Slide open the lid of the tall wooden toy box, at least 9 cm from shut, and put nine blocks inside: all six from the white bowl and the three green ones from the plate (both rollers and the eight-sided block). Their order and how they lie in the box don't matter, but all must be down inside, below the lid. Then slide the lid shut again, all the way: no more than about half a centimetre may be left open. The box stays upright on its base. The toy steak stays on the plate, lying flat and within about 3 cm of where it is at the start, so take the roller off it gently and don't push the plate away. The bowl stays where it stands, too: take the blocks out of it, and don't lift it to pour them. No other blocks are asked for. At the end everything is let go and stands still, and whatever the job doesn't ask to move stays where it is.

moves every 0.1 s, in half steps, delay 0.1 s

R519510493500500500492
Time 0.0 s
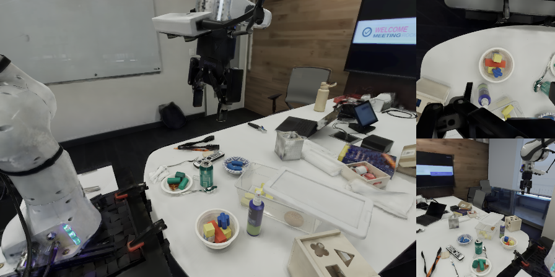C528 R496543351487599498445494583088e390456329

R538522485500502500492
R578546470500504498476
R614564457501508496482
R641584446501514496464
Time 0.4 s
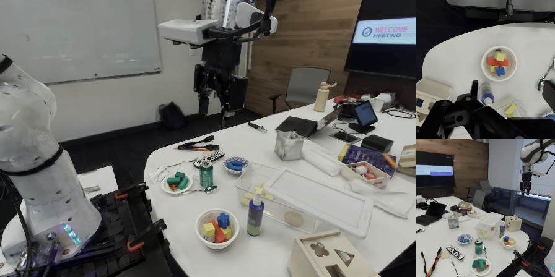C528 R502548349488599499447495585066e396455331

R656598440501518494475
R662608441501524494462
R664614442501528492472
R663618444499530492462
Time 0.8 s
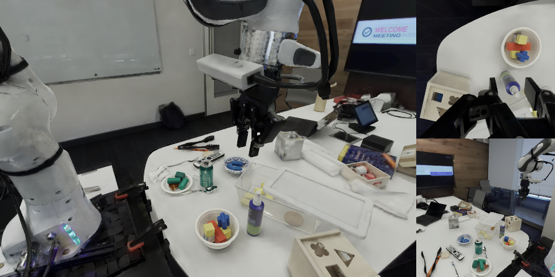C528 R520561341491600500456496589033e412455337

R663622444498532490473
R659626445498530490483
R656630444498528490492
R653634444499524492500
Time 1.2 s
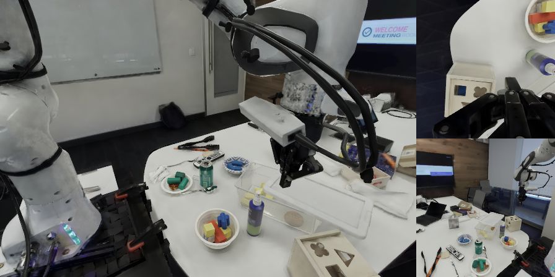C528 R540579334496600501471498596001e436461344

R649640445497520492500
R643648450499512494500
R638654455499506496500
R624654464
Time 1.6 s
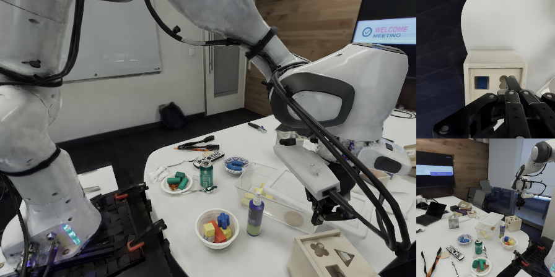C528 R557599326498600499482500598001e457475348

R610652468
R584624481
R565598488503498493500
R548556495503498493500
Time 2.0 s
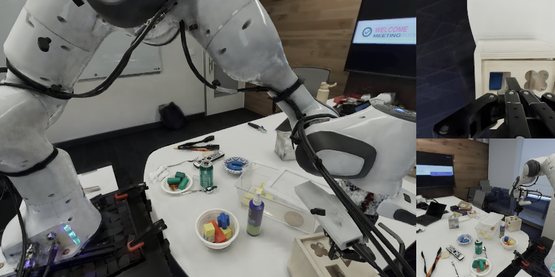C528 R568621321497600498483501599001e472492347

R536522500503498493500
R529502503505498495500
R525494504505498495500
R519494503505498495500
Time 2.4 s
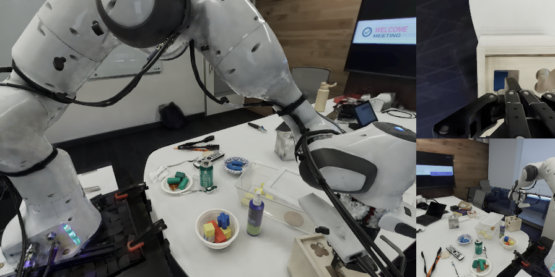C528 R572626321498600498483502598001e475498347

R514498501505498495500
R510500500
R508500501
R506502501
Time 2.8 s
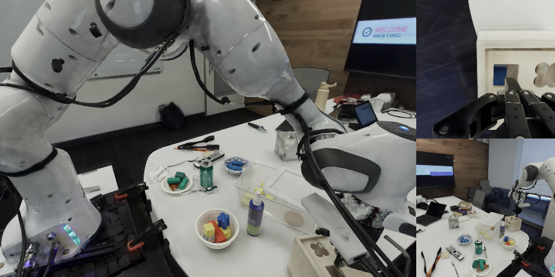C528 R573626321500600500482500598001e475498346

R504502501
hold
hold
hold
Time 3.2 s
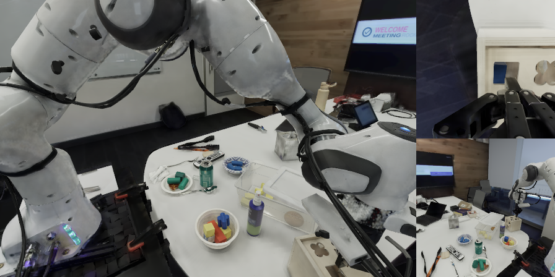C528 R574626321500600500482500598001e476498346

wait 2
R504518499
R512536498
R510552498
R508562497
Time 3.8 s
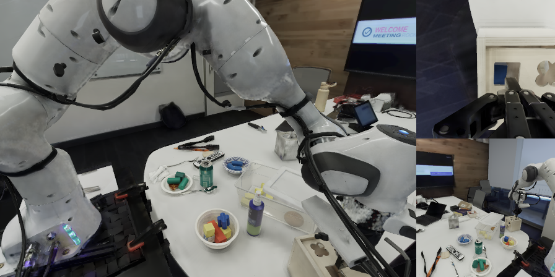C528 R574628321500600500482500598001e476500346

R506560497
R506552497
R520530500
R536512506
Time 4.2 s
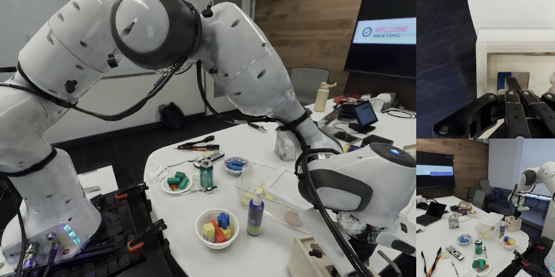C528 R574637321500600500482500598001e479505346

R550500509
R555496512
R551498513
R549498512501504506500
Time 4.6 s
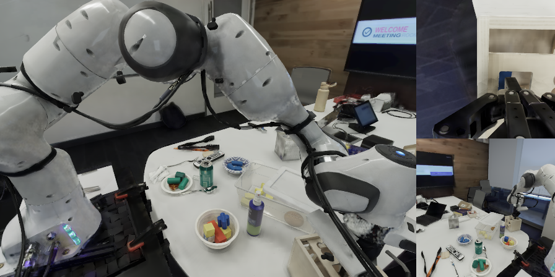C528 R580638322502600500480501598001e480510345

R532502508501504506500
R519502503499504506500
R508502501499504504500
R502500500499504504500
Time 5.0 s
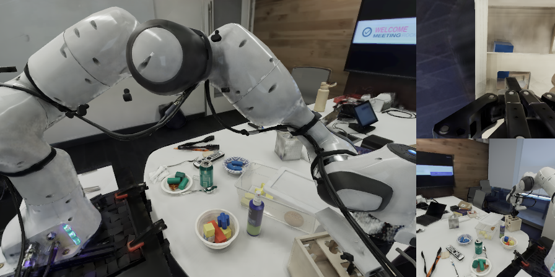C528 R585638323502600500480500598001e482515345

R498498498499504506500
R498496498499504506500
R498496498499504504500
R497498496
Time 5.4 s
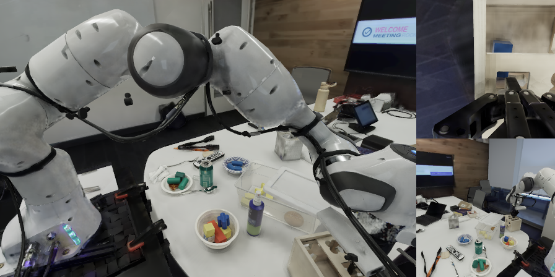C528 R586638323501600501481499598001e482516344

R495500497
R496500499
R496500499
hold
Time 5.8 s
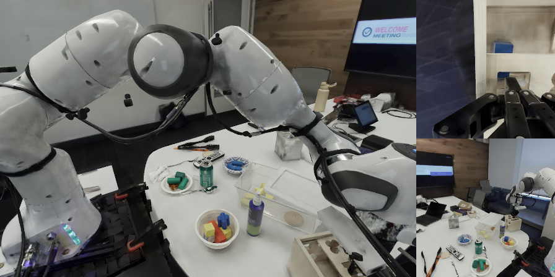C528 R586638323500600500482500598001e482516344

hold
R494482499
R492464499
R482444499
R470428501
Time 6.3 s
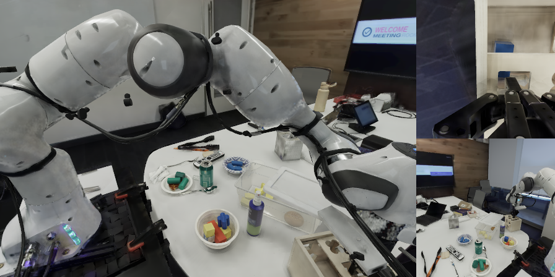C528 R586637323501600500482500598001e482515344

R440428507
R411436514
R396466521
R392494521
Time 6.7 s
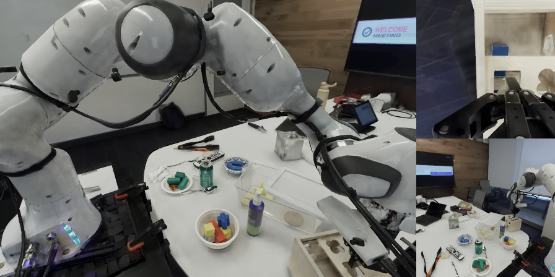C528 R582629323500600501483499599001e480507345

R411522516
R432542508
R456548504
R474546501499496496500
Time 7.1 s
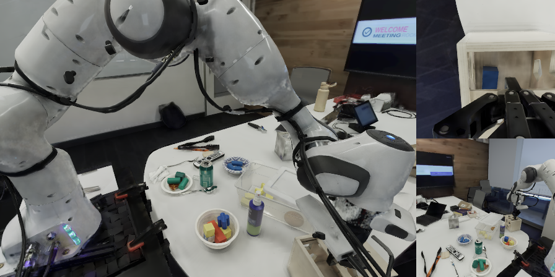C528 R571633326498600500484500599001e477501347

R502530502499496494500
R527518503501496494500
R545506504501496494500
R560502506501498494500
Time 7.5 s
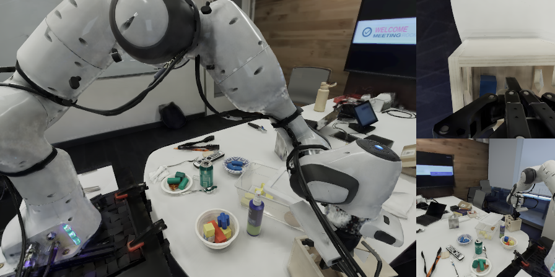C528 R570637327498600500483500599001e478503347

R562502507
R564504507
R560504507
R558504506
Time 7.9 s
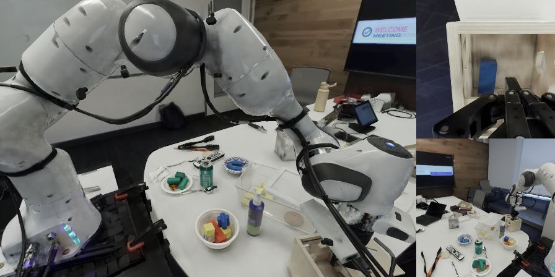C528 R578637328499600500482500598001e480508347

R550504505
R545502502
R533502500
R522502498
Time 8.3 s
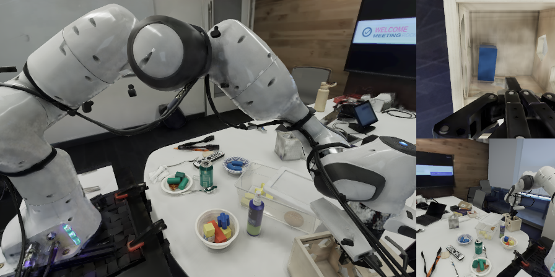C528 R584637329499600500482499598001e481513347

R514502498
R510502498
R506502499
R506500499
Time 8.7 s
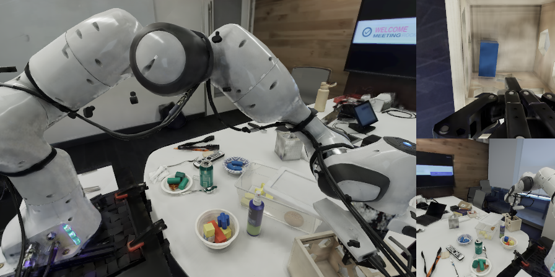C528 R585637329499600500482500598001e482515346

hold
hold
hold
hold
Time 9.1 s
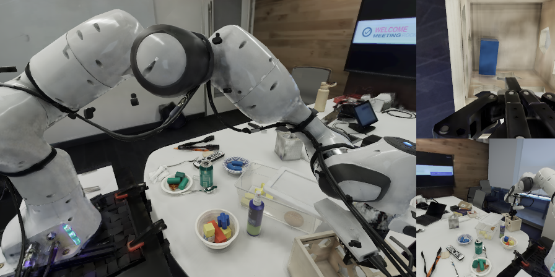C528 R586637329500600500482500598001e482516346

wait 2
R492480499
R486458500
R475422507
R462388515
R429370535500498502514
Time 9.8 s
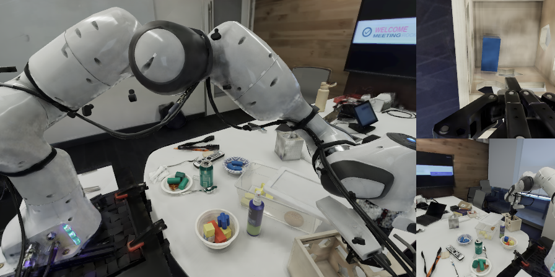C528 R587633328501600500482500598001e481513347

R396364555500496502500
R361386576501488504513
R337406588501480504500
R320434593500468502515
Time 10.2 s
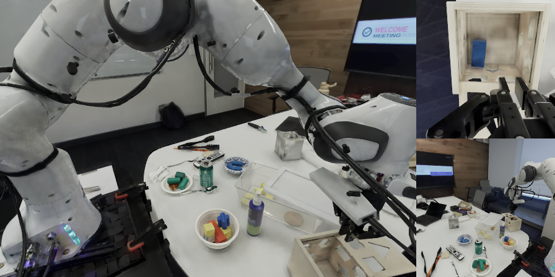C528 R580616335500600499479501598016e474497350

R309454593502460500513
R303476592502450498523
R301488591504442497514
R303502590504438497521
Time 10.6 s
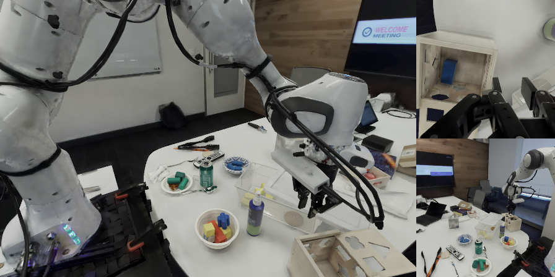C528 R555611350498600498459501591039e460479355

R307512589503436495512
R314530586505440495505
R320546583505442495500
R334570572503452495500
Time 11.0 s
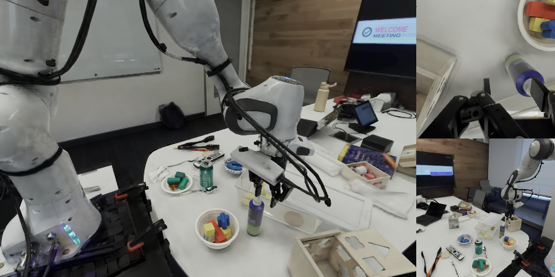C528 R535615363497600499437499578052e451471357

R349588564503458493500
R379600548501470494500
R405608535501480496500
R438596519501488496500
